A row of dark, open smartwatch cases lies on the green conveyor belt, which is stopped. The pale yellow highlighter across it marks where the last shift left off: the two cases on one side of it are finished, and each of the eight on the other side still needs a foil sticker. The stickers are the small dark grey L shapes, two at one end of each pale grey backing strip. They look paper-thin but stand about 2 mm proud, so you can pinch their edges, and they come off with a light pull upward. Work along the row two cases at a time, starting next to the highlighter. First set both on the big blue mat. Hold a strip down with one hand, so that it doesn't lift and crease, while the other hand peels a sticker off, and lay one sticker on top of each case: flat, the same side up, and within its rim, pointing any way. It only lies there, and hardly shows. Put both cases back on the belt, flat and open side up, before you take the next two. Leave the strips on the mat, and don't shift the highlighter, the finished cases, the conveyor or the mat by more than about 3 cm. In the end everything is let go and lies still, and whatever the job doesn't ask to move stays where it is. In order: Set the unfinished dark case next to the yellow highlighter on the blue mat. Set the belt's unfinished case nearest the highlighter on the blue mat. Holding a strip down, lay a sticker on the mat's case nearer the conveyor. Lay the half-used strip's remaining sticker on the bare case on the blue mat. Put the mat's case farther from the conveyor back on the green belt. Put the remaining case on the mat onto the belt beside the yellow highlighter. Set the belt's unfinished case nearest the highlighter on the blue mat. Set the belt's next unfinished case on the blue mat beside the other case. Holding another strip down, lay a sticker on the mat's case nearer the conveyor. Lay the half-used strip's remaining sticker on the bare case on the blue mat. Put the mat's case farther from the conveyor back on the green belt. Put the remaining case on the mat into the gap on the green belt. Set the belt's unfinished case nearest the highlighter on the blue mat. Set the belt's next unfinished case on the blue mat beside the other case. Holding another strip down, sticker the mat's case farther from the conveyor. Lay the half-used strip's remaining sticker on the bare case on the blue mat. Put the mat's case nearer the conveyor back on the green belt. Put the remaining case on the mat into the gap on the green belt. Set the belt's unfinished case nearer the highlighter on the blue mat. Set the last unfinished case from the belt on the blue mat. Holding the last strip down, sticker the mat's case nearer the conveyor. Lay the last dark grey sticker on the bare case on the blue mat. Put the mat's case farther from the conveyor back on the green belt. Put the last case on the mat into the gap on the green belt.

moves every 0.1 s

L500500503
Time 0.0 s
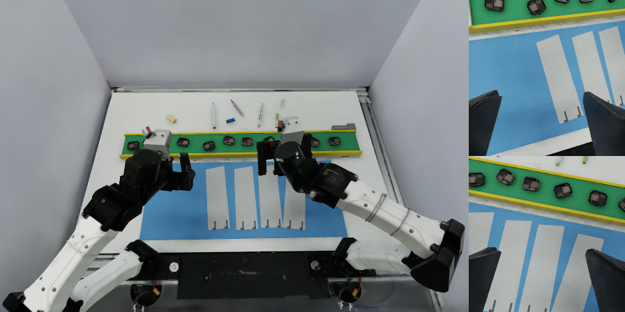C559 R531684364481549585598503520089 L460683349526555579596481481090

L499500505499500501500
L497501519495500503500
L495501532492500506500
L495503543490502507492
L497502545491504507492
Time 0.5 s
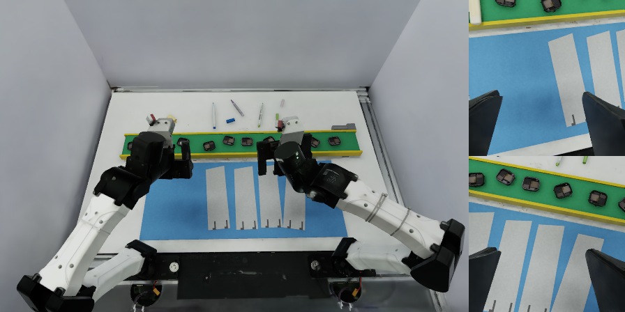C559 R531684364481549585598503520089 L458687357520564574598485487088

L498502540493506506494
L499503537494506505491
L498505537495506505491
L497511539494506505493
L498508530496505504500
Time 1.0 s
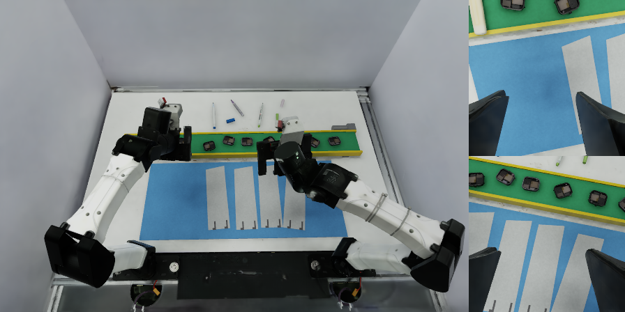C559 R531684364481549585598503520089 L456695372516577561599491487074

L498508532497505504491
L498507534497505504491
L496509541496504504493
L496509535497503503500
L496511533496504503500
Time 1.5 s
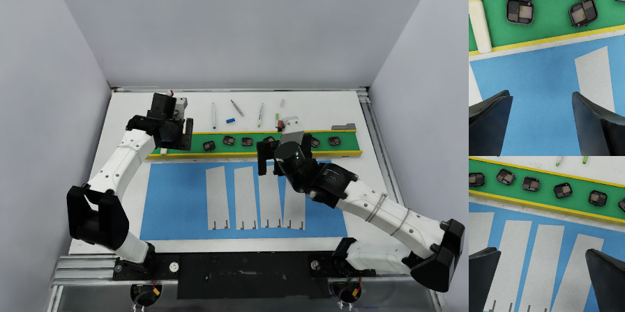C559 R531684364481549585598503520089 L454704384512585552599495486066

L496511533495504503500
L496511541494504504500
L495511533495504503500
L494515528493504504500
L493516527492504504500
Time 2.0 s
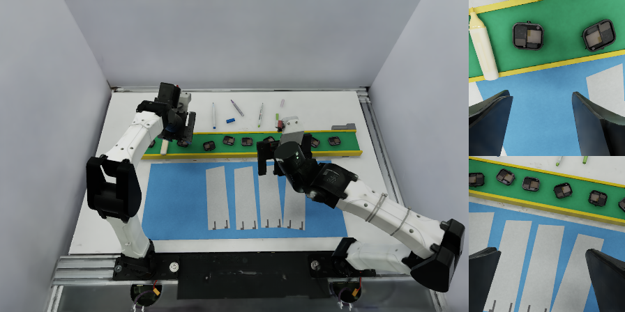C559 R531684364481549585598503520089 L452713397509590543599498484066

L493516535492504504500
L494514527493503503500
L493518518493503502500
L494516511494503502500
L496513513496503501500
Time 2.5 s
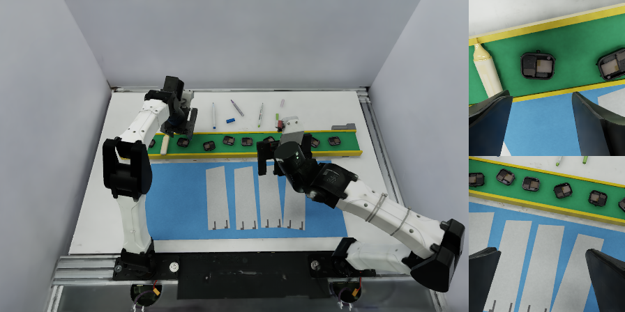C559 R531684364481549585598503520089 L451721406507594534598500482066

L496512513497503501500
L497511509498502501500
L497508506
L498505505
L498505505
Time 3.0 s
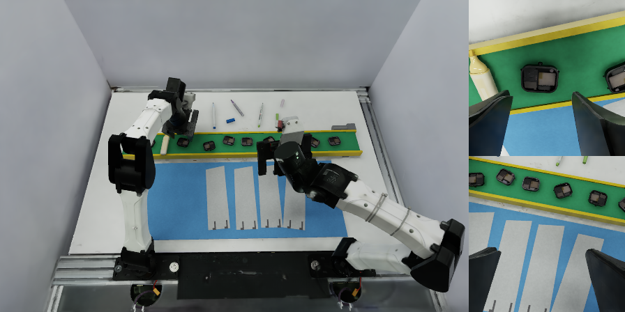C559 R531684364481549585598503520089 L451726408506595531598500481066

L498508505
L497510505
L497511503
L497511503
L497509503
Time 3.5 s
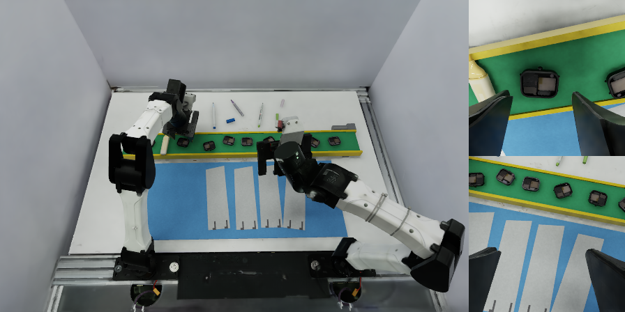C559 R531684364481549585598503520089 L451728409506595532598500481066

L497507503
L497504504
L497504503
L497504503
L497504502
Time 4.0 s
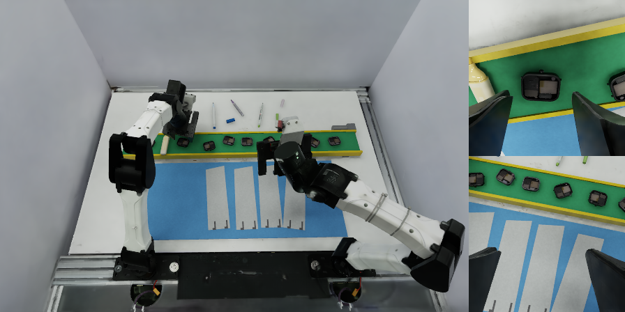C559 R531684364481549585598503520089 L450729409506595532598500481066

L498503501
hold
hold
hold
hold
L501503498499502499500
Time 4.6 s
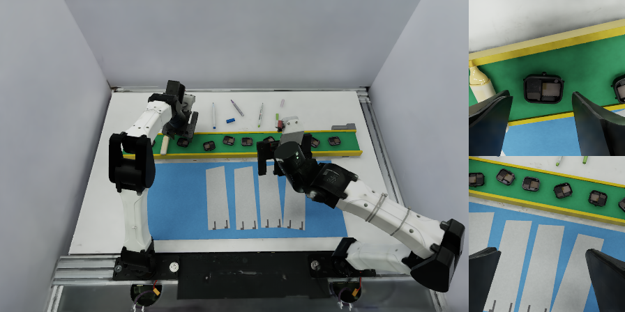C559 R531684364481549585598503520089 L450730409506595532598500480066

L501506498500504500500
L501512497500505500500
L501515497500505500500
L501513500501503500500
L501510503
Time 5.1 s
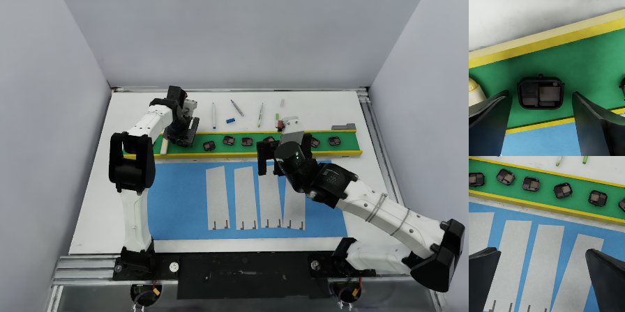C559 R531684364481549585598503520089 L450735407508595529597500476066

L501505504
L501505504
L501505504502501499494
L501505504502501499494
L502505504502501499489
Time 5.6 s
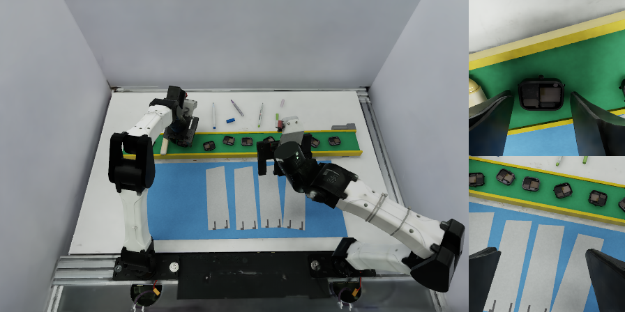C559 R531684364481549585598503520089 L450735408508595531597500475061

L501505502501501500489
L502505502501500500489
L501505500500500500489
L501505499499500500489
L501506498498500500489
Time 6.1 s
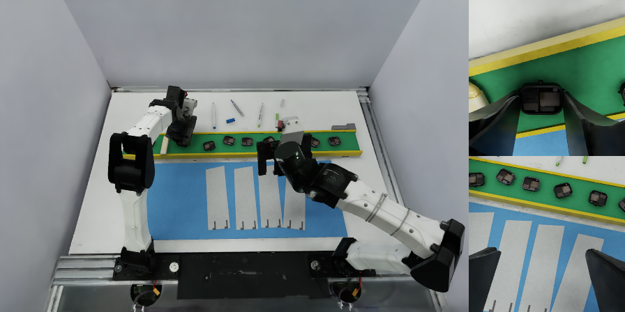C559 R531684364481549585598503520089 L450735409509594533597500475045

L500506497498500500489
L500503496498500501489
L500503496498500501494
L500503496497500501494
L500498496497500501494
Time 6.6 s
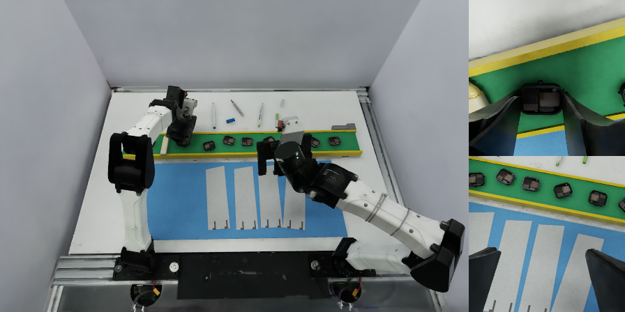C559 R531684364481549585598503520089 L450735409509594533597500475044

L500494496497500500504
L500477495
L500461495498499501500
L500451493498495501500
L500445493499491500500
L500455486499484500500
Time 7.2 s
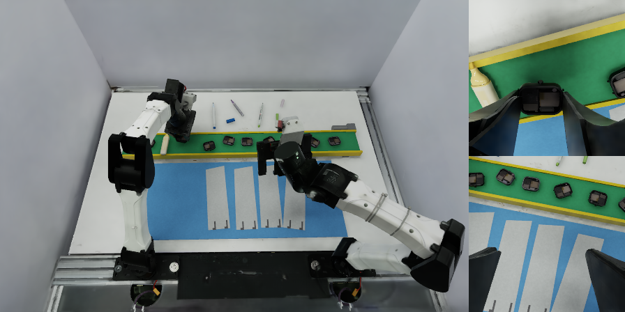C559 R531684364481549585598503520089 L450727410509594532597499477044

L500464480498478501500
L499471476499473501500
L499471475501470502500
L499473474502469502500
L499474477503468502500
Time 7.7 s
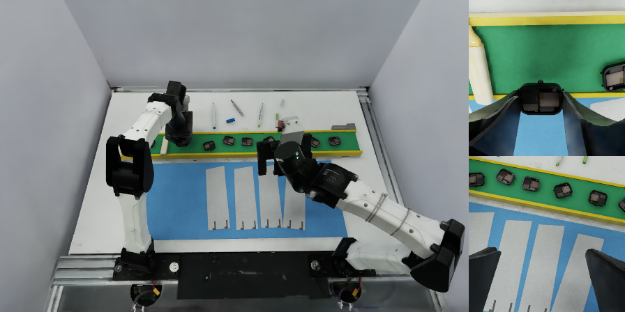C559 R531684364481549585598503520089 L451726403501596529600498504044

L499476479503467502500
L498477480503467503500
L498478480504467503500
L497478478503467503500
L496477476503467503500
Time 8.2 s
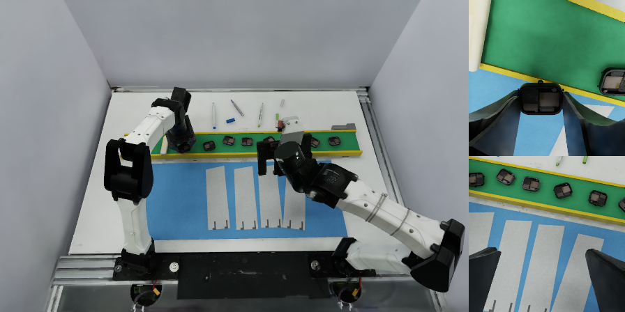C559 R531684364481549585598503520089 L452727397490596527593499537044

L496476477503467503500
L495477476503467504500
L495478475503467504500
L495479474503467504500
L494480473502466505500
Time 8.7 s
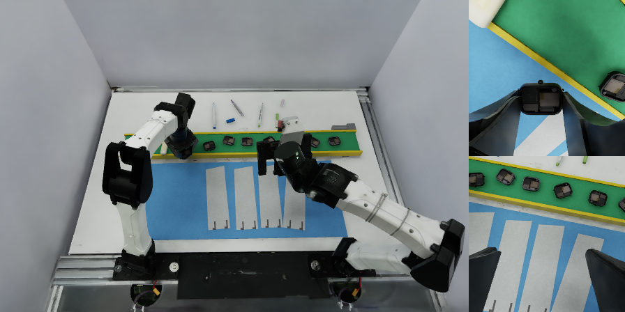C559 R531684364481549585598503520089 L454727390481596522575500566044

L494485473502467505500
L494491473502467505500
L493503474502470505500
L493510478502473505500
L493503486503480505500
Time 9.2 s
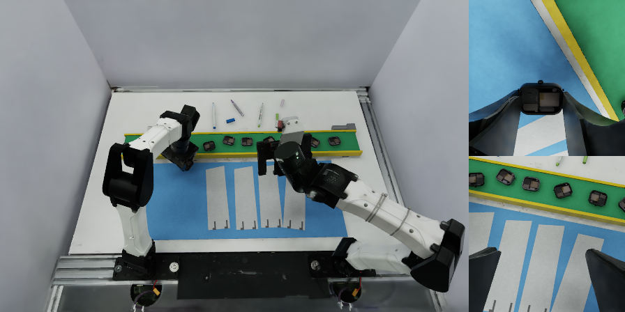C559 R531684364481549585598503520089 L454734381474596511550504586044

L494502495505486505500
L495502501506490505500
L495506500505493505500
L495504500504495505500
L495503501504496505500
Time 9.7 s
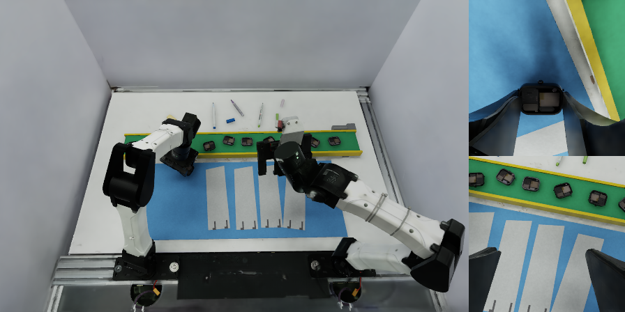C559 R531684364481549585598503520089 L454739380473596510543502590044

L495502502503497505500
L494502500502498506500
L494502500501498506500
L493502499501498506500
L493502499500498506500
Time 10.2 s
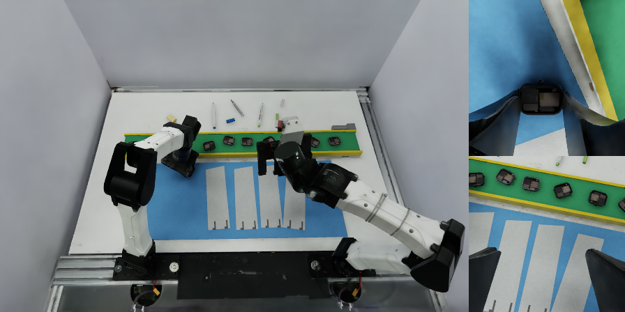C559 R531684364481549585598503520089 L454743381474596513542500591044

L493500498500498506500
L493501498500498506500
L493501498500498506500
L493501498500498506500
L493501498500498506500
L493501498500498506500
L493501498500498506500
L493501498500498506500
L493501498500498506500
L493501498500498506500
L493501498500498506500
L493501498500498506500
L493501498500498506500
L493501498500498506500
L493501498500498506500
L497499498500498506490
L500496499500498506490
L500496499500498506519
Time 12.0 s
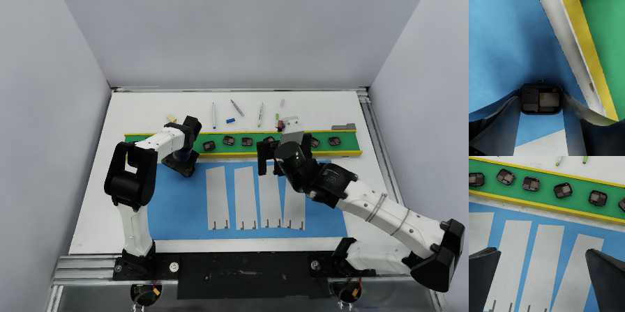C559 R531684364481549585598503520089 L454743381473595513542500591044

L500496499500497505519
L499496499500497504517
L497497494497497505500
L496497493497498505500
L496497493497498505500
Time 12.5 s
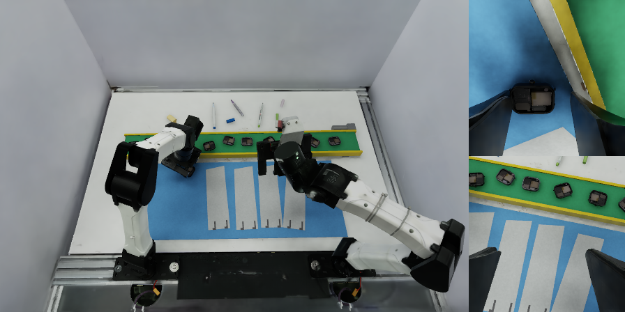C559 R531684364481549585598503520089 L455743382473595516542497591062

L496497493497498505500
L496493493497499504500
L497490493497499503500
L497476495
L497461500
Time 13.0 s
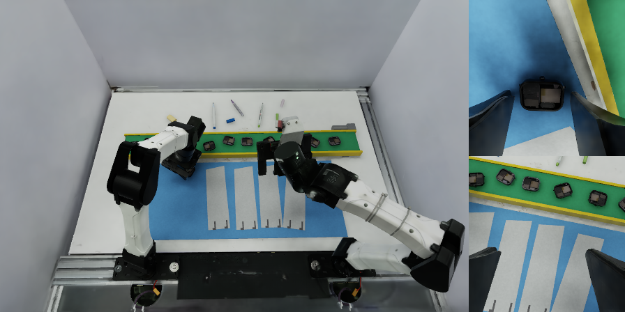C559 R531684364481549585598503520089 L455742380469594511540502592062

L499448505501503500500
L501440506502505500500
L505444509502511500500
L509450512502518500500
L513464515501524500500
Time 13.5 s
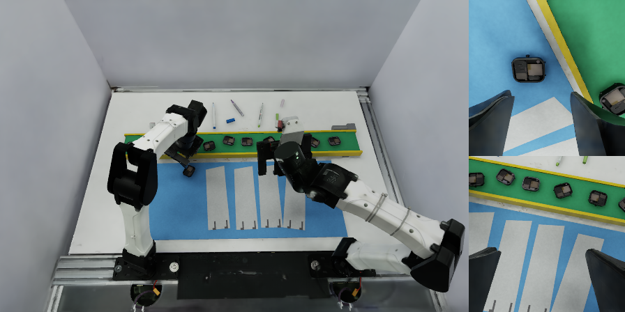C559 R531684364481549585598503520089 L458726385470594515547501588062

L515476517500528500500
L517488519499530501500
L518495520499531501500
L520495522499531500500
L522491524501532498500
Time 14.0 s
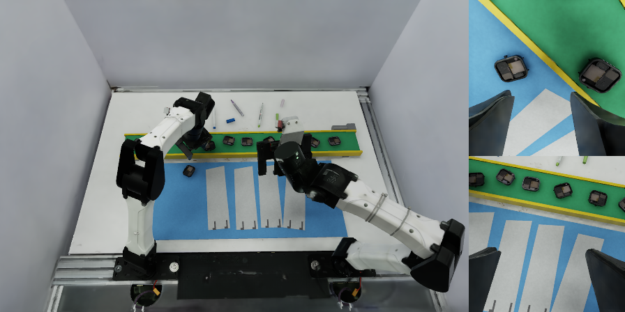C559 R531684364481549585598503520089 L464725391474594520571505570062

L524488528502532497500
L524488528503532497500
L525489529503531497500
L524491527503530497500
L518490522503523497500
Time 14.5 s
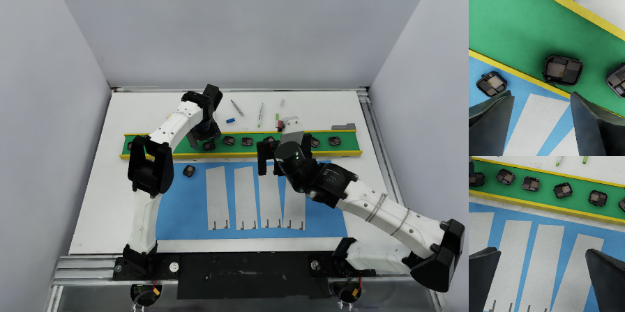C559 R531684364481549585598503520089 L471725400482595526590505544062

L514494517503519497500
L511496514504516497500
L510496513504513496500
L510497513505510496500
L508499512505507496500
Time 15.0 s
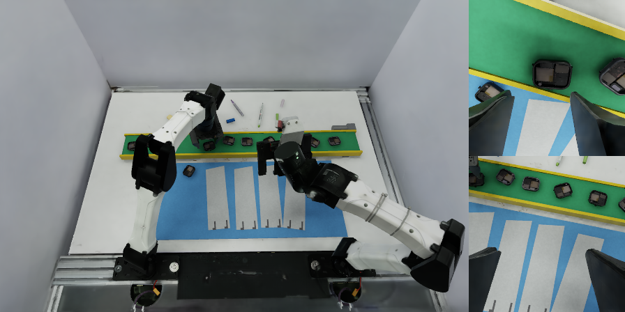C559 R531684364481549585598503520089 L473727402486595526594505532062

L507501511505505496500
L506503509504505496500
L505504507504504497500
L505503507503504497500
L505502507504504497500
